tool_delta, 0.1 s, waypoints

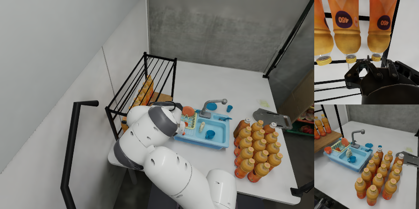R -188 839 618, -99 -4 16, -16 2 -99, 51. Camera 1152, 0 76 65, 100 0 0

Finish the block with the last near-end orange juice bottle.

R507501501499503501497
